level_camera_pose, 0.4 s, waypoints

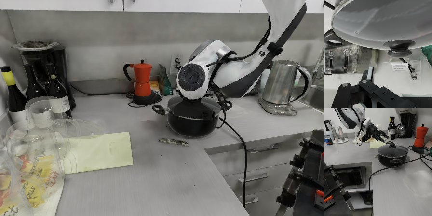R 146 325 748, 21 50 84, -97 0 24, 88. Camera 509, 1 47 88, 100 -2 0
R536581437521550584403500524088

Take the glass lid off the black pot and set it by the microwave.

R539590448521551584403500524088
